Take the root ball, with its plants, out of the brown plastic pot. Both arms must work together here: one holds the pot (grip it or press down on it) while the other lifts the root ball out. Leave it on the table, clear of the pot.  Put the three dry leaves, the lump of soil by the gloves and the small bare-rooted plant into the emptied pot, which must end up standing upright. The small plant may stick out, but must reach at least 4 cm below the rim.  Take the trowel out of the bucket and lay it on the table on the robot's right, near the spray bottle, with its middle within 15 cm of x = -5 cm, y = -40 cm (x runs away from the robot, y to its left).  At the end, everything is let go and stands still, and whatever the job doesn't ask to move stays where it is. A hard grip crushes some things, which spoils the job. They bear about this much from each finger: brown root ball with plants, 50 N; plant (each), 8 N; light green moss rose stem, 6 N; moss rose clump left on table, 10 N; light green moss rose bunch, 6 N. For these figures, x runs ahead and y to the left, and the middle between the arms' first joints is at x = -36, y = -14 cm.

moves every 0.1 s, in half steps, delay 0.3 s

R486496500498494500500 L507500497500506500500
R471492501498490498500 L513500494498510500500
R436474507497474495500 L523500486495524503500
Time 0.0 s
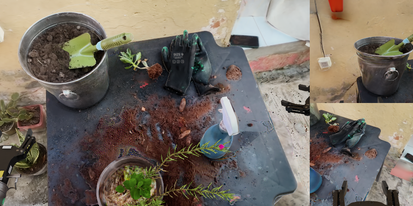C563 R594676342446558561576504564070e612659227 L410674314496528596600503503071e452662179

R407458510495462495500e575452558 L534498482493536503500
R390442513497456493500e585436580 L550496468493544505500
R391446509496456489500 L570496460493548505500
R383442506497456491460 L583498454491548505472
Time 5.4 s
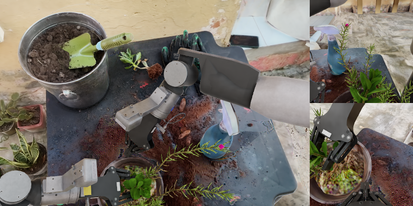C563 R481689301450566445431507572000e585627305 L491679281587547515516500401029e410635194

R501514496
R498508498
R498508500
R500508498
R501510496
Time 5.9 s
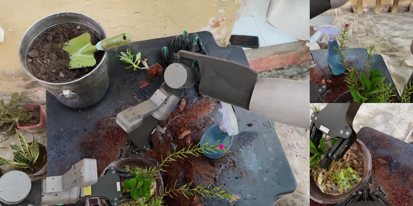C563 R481691301449566445431507572000e585628305 L491679281587547515516500401029e410635194

R501510496
R501508496
R501506494
R501506494
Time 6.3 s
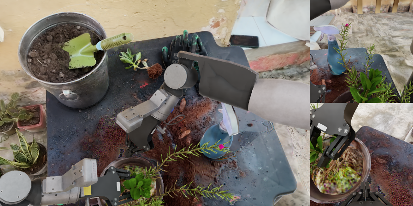C563 R481692302449566445431507572000e584628304 L491679281587547515516500401029e410635194

R501506494
R500500500
hold
hold
hold
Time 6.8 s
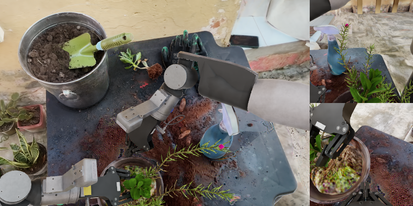C563 R481693302449566445431507572000e584629304 L491679281587547515516500401029e410635194

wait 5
R500502500
hold
hold
hold
R500504500
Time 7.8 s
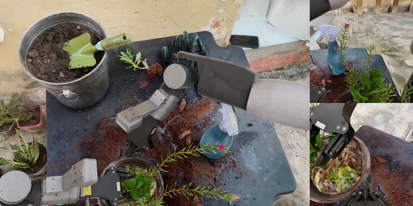C563 R481693302450566445431507572000e584629304 L491679281587547515516500401029e410635194

R500506500
R500506500
R500504500
hold
R500504500
R500504500
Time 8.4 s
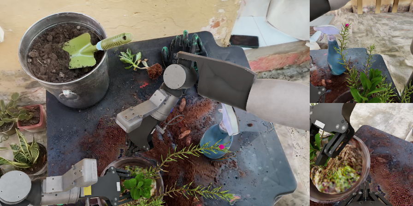C563 R481693302450566445431507572000e583629304 L491679281587547515516500401029e410635194

R500504498
R500500500
hold
hold
hold
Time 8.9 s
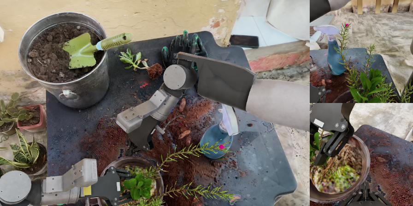C563 R481694302450566445431507572000e583629304 L491679281587547515516500401029e410635194

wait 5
R500504500
hold
hold
hold
R500514500
R500518500
R500512500
R500506502
R499504504
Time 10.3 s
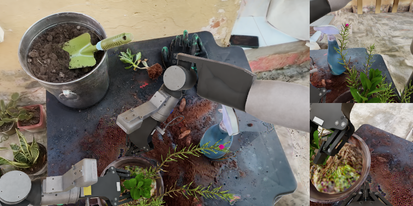C563 R481695302450566444431507572000e583629304 L491679281587547515516500401029e410635194

R499506504
R497508504
R500508502
R500500500
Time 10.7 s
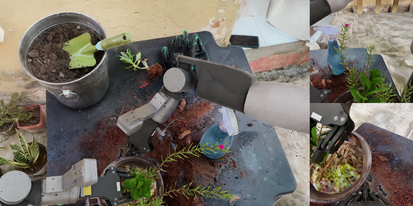C563 R481697302450566444431508572000e583630304 L491679281587547515516500401029e410635194

R500500500
hold
hold
hold
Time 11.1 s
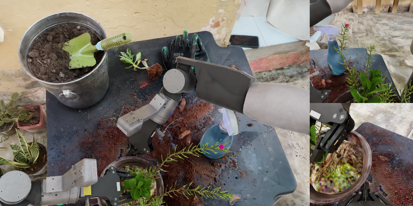C563 R481698301450566444431508572000e582630304 L491679281587547515516500401029e410635194

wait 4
R500504502
hold
hold
hold
R498512500
R500516500
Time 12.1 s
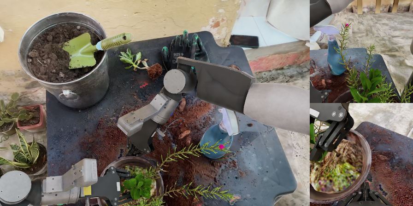C563 R481698302450566445431508572000e582631304 L491679281587547515516500401029e410635194

R500514498
R500508500
R500504500
R500506500
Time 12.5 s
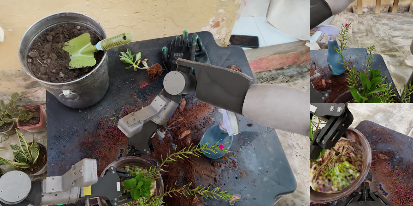C563 R481700302450566445431507572000e582631303 L491679281587547515516500401029e410635194

R500508500
R500508498
R500500500
R500500500
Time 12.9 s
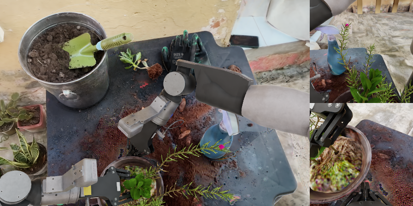C563 R481701302450566445431507572000e582632303 L491679281587547515516500401029e410635194

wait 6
R499486506
R498472510
R498448510
R499432508
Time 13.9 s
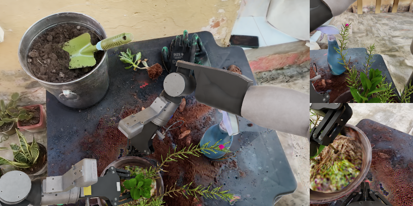C563 R481702302450566444431508572000e582632303 L491679281587547515516500401029e410635194

R500438500
R499450492
R500472486e512472510
R500486486e511476508
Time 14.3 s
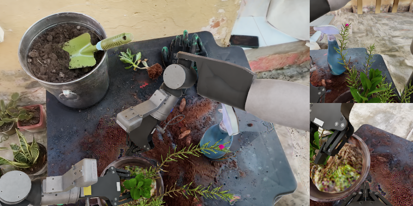C563 R481693302450566444431508572000e583628305 L491679281587547515516500401029e410635194

R506504491
R503508494
R502506498
R502504498
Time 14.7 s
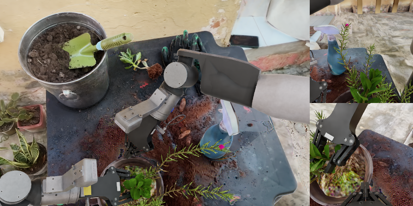C563 R481688300450566444431507572000e586625306 L491679281587547515516500401029e410635194

hold
hold
hold
hold
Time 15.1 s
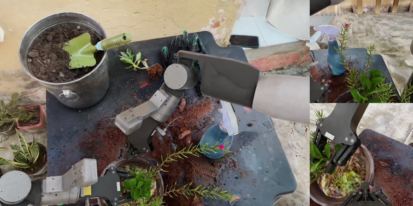C563 R481689299450566445431507572000e586625306 L491679281587547515516500401029e410635194

hold
R500504500
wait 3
R500512502
R498516500
R498514498
R500510498
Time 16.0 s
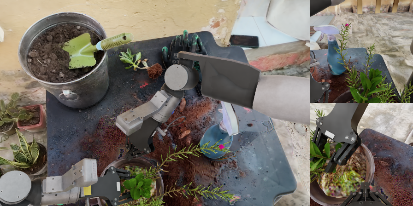C563 R481690299449566445431507572000e586625306 L491679281587547515516500401029e410635194

R502508498
R502506498
R502506498
R502506498
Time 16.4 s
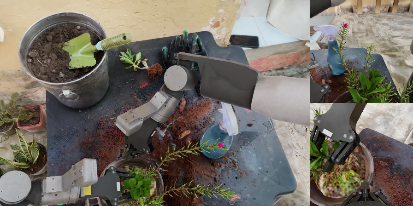C563 R481690299449566445431507572000e585625306 L491679281587547515516500401029e410635194

R502506498
R502506498
R500500500500500500500
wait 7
L500502498
L500504498
L500504498500498500495
L500502498500498500495
L500500498498500500495
L498500500500500502495
L500500500500500500495
L500500500500500500495
hold
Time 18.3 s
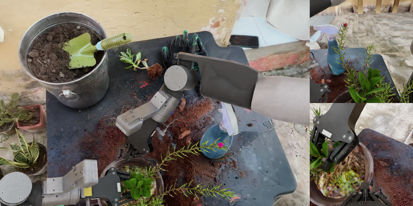C563 R481690299449566445431507572000e585625306 L491679280587547515517500401023e410635193

hold
hold
hold
hold
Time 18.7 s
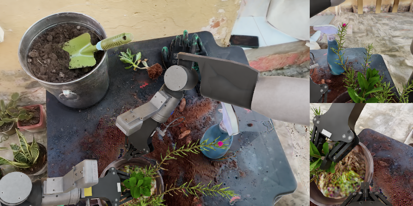C563 R481690299449566445431507572000e585625306 L491679280587547515517500401018e410635193

L500500500500500500495
L500500500500500500495
L497492504500496500495
L497484508500492500500e488478498
L496466511500488500500e483468493
L498450510502488500508
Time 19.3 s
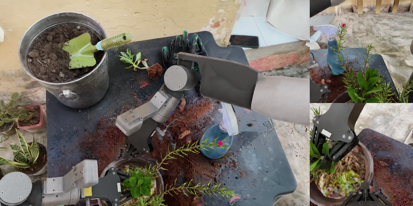C563 R481690299449566445431507572000e585625305 L491679280587547515517500401017e409635193

L499426508504490499500
L499412504502492498500
L497404504
L493402505
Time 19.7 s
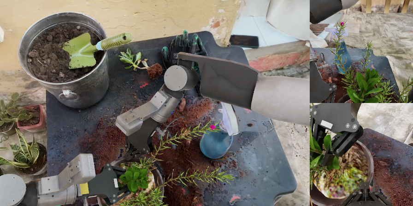C563 R481690299449566445431507572000e585625305 L489673283585548523526499404017e407629192

L491412506
L493422507
L497444504
L500460502
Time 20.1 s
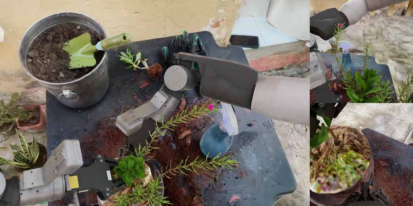C563 R481690299449566445431507572000e585625305 L488656284584547525530498405017e403621190

L502478498
L502486498
L504492499
L504492499
